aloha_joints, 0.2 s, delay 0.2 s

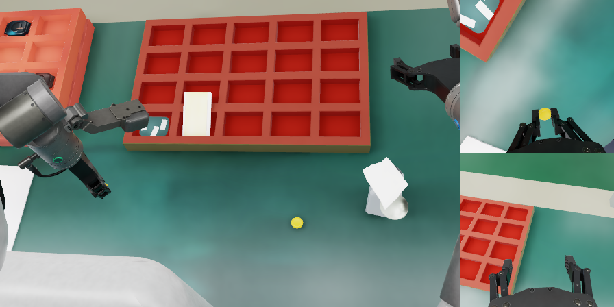R joints -6 16 24 -116 -10 55 48, 470 -334 224, 80 21 -57, 25 -97 1, 72. L joints -93 40 128 -107 -113 51 25, 323 184 70, 0 0 -100, -76 -65 0, 17. Camera 19 -203 874, 41 19 -89, 9 -98 -16
[-1.629, 0.699, 2.232, -1.866, -1.968, 0.889, 0.437, 0.23, -0.101, 0.276, 0.415, -2.030, -0.180, 0.957, 0.834, 1.00]

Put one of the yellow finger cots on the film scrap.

[-1.580, 0.667, 2.156, -1.774, -2.002, 0.851, 0.469, 0.19, -0.101, 0.276, 0.415, -2.030, -0.180, 0.957, 0.834, 1.00]
